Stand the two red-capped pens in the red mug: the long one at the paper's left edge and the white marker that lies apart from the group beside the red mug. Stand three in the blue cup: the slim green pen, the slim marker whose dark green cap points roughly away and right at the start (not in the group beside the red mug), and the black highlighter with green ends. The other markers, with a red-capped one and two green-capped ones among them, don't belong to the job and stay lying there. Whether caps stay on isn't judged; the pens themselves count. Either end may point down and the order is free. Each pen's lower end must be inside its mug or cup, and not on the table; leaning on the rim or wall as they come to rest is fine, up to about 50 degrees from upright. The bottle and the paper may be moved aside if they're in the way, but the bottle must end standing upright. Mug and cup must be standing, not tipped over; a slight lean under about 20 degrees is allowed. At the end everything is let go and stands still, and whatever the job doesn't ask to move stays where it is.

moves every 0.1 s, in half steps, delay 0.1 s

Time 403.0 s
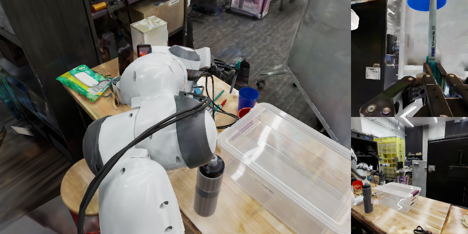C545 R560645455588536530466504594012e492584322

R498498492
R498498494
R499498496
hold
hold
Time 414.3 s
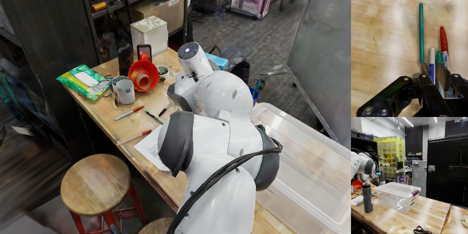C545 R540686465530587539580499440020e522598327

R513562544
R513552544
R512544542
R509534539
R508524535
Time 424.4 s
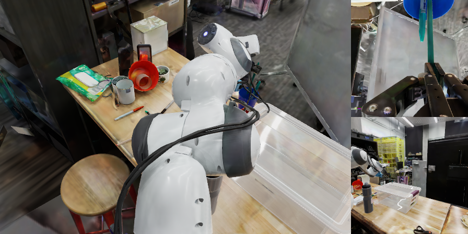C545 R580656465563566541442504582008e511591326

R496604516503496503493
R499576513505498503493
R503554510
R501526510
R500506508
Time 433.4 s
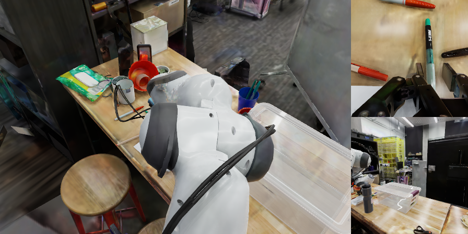C545 R486699445451575545568500573030e515585322

R499498498501500502470
R499498498501500502487
R499498498501500502489
R499498498501500502489
R499498498501500502489
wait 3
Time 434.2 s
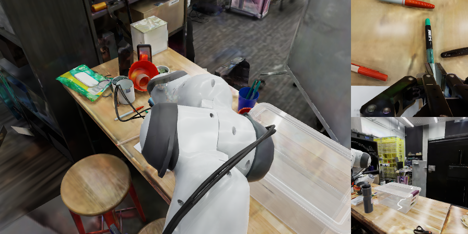C545 R486699445451575545568501573011e516585322

hold
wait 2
R501486498501498496490
R506470500502496493490
R523440502505488482490
R540412503508482471490
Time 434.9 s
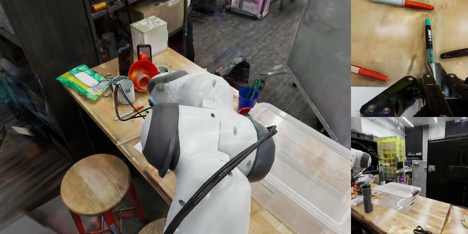C545 R487697446451575545567499574011e515584321

R569382503508474456490
R590362502509470445490
R611354502508466440490
R623356502507464436490
R637368505506460434490
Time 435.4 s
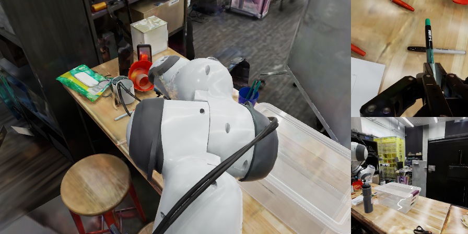C545 R504675448467584543545474585011e512575315

R644378511506460432490
R651392520503456431490
R653402525503450429490
R656412531498448426490
R660418536497446422490
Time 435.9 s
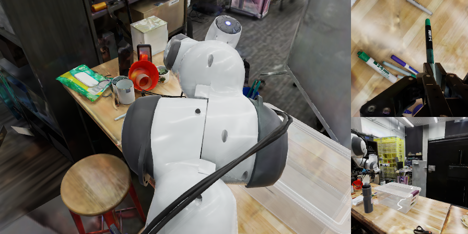C545 R532655449494592539505461592011e512570311

R660428544492444419490
R660438552489442418490
R654452560484442415490
R648460566480444414490
R623472567480450421490
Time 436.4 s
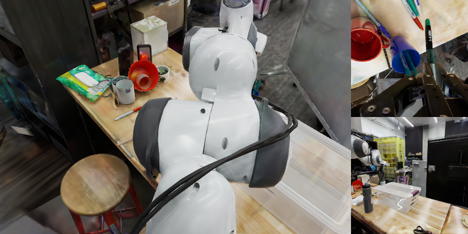C545 R563644454525590536456477587011e515576315

R598480566479456427490
R564486557484466442490
R540486547487476456490
R520480534494486471490
R511474524496492478490
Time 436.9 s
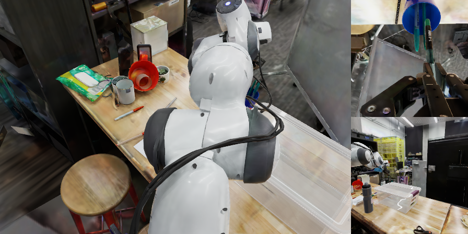C545 R576646461544583535436501577011e516586323

R506470515498494484490
R505470511498496486490
R505472509499496488490
R505474509499498488490
R502480508499498490490
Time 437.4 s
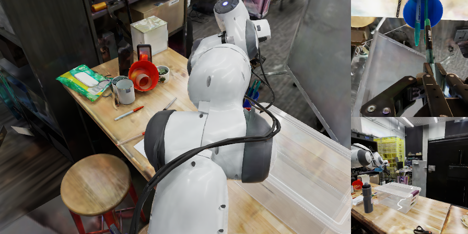C545 R577644462546581535435504576011e516588324

R500490506500498494490
R501498504
R502502501
R504502501
hold
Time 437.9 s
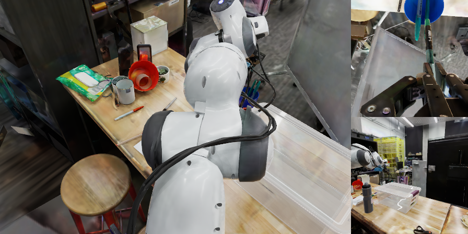C545 R577642463549580535434507575011e515589324

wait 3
R504514505
R507528510
R509560510
R510588512
R507606509
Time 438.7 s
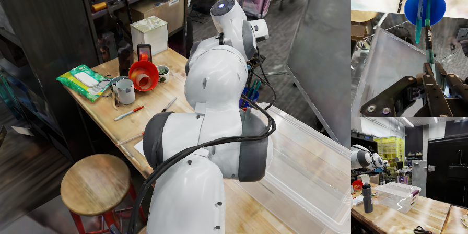C545 R577648464549580535434507575011e516592326

R504616505
R502612501
R499604496502506501490
R498578494502506501490
R498554492502506501490
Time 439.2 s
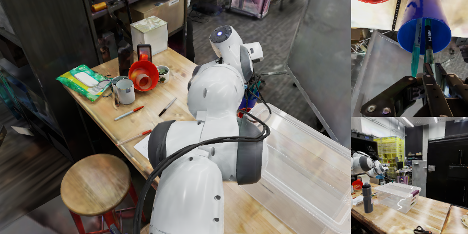C545 R578670466548580536433508573011e517600329

R498526492502506501490
R498508492502506501490
R498498492502506501490
R498496492502506501490
R498496492502506501490
R498496492502506501490
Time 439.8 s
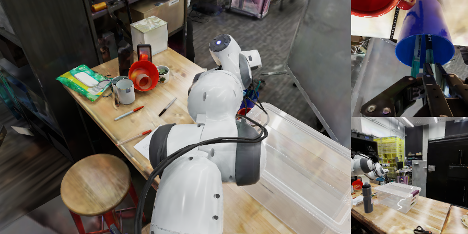C545 R578673466548580536433508574011e517602330

R495498491502506501490
R495498491
R495500491
R497498490
R500498492
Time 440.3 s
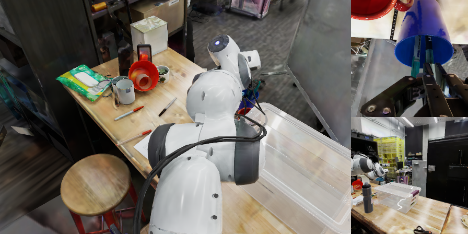C545 R578673465549580536435506576011e516601330

R501498496
hold
hold
hold
hold
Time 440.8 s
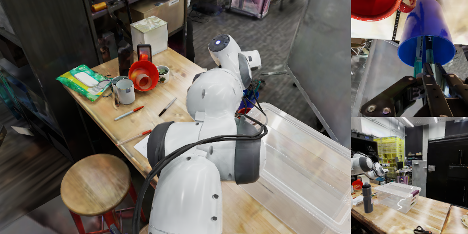C545 R578673464549580535435506576011e516600329

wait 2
R501502502500500500514
R501502502500500500514
R501502502500500500514
hold
R493490498
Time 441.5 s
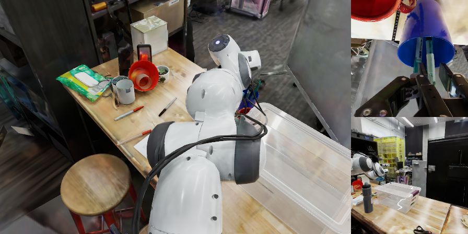C545 R578673464549580535435506576025e516599329

R484478494
R460460484493488496500
R440446473485476492500
R403442459471458485500
R377442448462442482500
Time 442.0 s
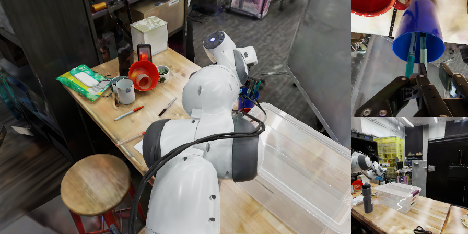C545 R571667464550579537429513569025e513594327

R353456442452430478500
R340468435448426477500
R336484436447424475508
R338494442449422475508
R340506448449422475507
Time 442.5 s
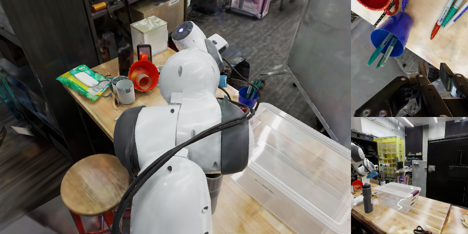C545 R542660458546581537411540524033e504581321

R343512453451422472500
R347516458451422472500
R348520464453420472500
R350522468453420472500
R353524471454420471500
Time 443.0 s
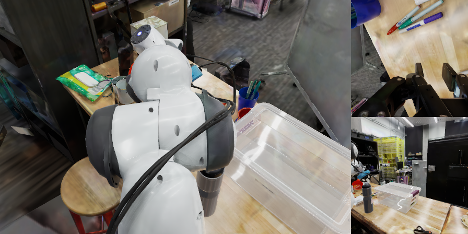C545 R510664453542584535422553466033e496576317

R354528475454420469500
R355532479456420469500
R357540487456420469500
R357544495456420471500
R359546502456418469500
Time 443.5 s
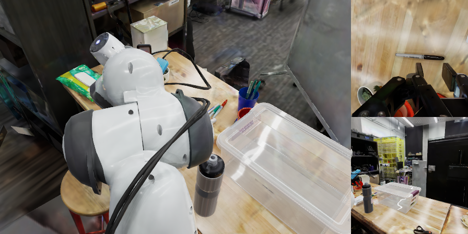C545 R480670447541585534463549421033e488579318

R361546508456418469500
R366546511456416469500
R368546512456416469500
R381542513456418471500
R392540514456420471500
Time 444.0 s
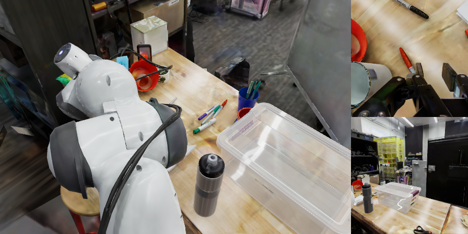C545 R453679445540586532519526406033e479588322

R419534517462428475500
R441528519467438478500
R469520517475454484500
R488512516480466489500
R498506513486480494500
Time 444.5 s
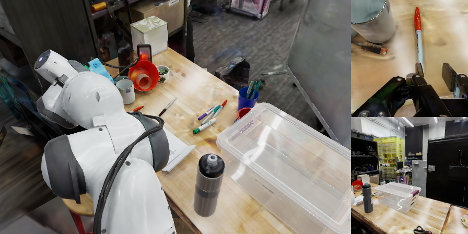C545 R441684446540586532555505417033e473597324

R501502510491488496500
R500500506493494498500
R499500504494496500500
R499500504494496500500
R499502504494496500500
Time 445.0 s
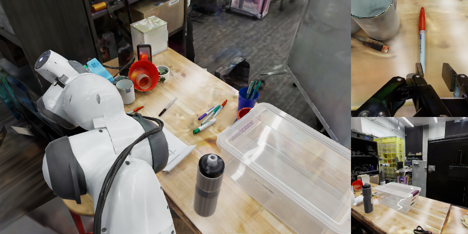C545 R441684447540586531558502419033e473599325

R497502505494496500500
R499504504
R499504504
hold
hold
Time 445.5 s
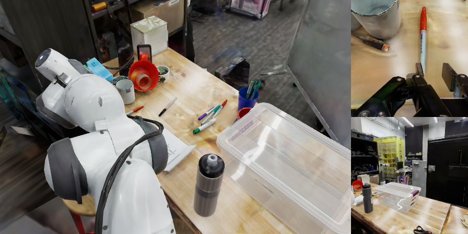C545 R441684447540587530560500420033e473601326

hold
R499498496
R499498496
R501498496
R501498496
R505514503500502500500
R510530507500504500500
R516548514
R520558519501506502500
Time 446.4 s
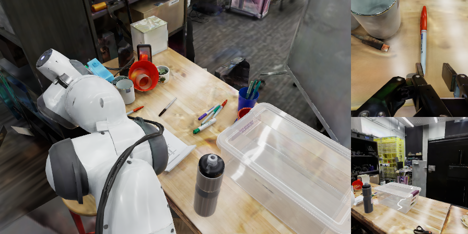C545 R442687447540587529559499420033e473604327

R521558521502506501500
R515548523504504501500
R508538523505502503500
R504528522505502503500
R504522520505502503500
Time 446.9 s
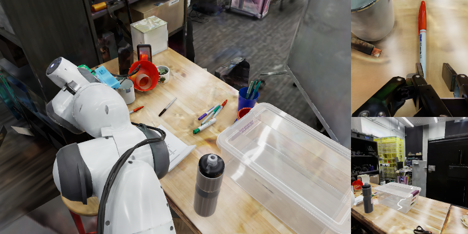C545 R446695449541587527558498418033e473609328

R503518518
R503520518
R503520518
R503522518
R501518516
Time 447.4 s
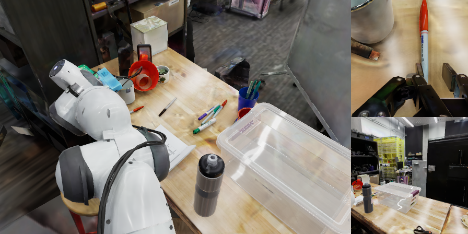C545 R447698450541587527557498418033e473612329

R500512515
R498508513
R498504513
R498504513
R497504511
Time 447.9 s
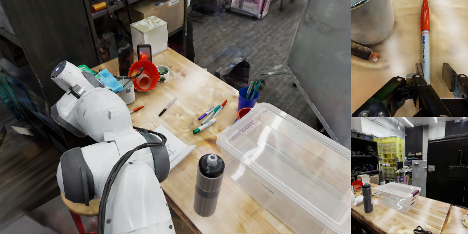C545 R447699451541587527557499418033e473613329

R498506509
R497506505
R496502501
R496500499
R496498499
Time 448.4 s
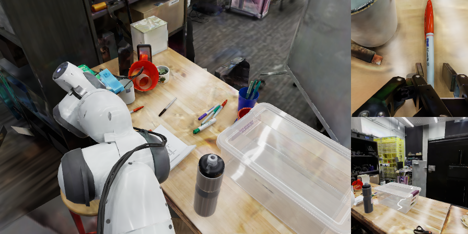C545 R447700452540587529557500418033e473614329

hold
hold
hold
hold
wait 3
R501500498500500500467
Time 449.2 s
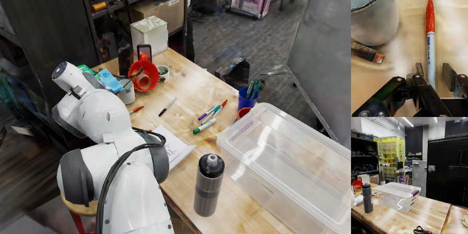C545 R447700452540587529557501418033e473614329

R501500498500500500467
R501500498500500500470
R501500498500500500487
R501500498500500500492
R501500498500500500492
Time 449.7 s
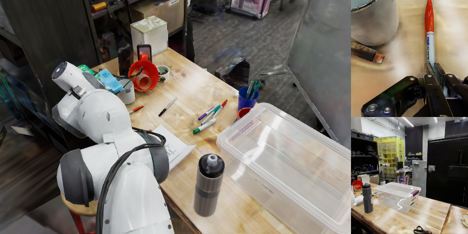C545 R447700452540587529557501418008e473614329

R501500498500500500492
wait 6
R505486496502504499492
R511474495502506499492
R526452489511522501492
R539432483518536503492
R563410474526554505492
R584394466533566505492
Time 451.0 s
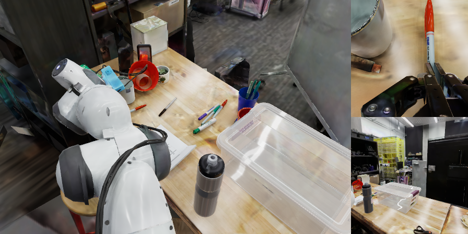C545 R451693451543585529545508411008e475607328

R603388458537576506492
R615388453541580507492
R621396451544582508492
R623404451546584508492
R622414455550584509492
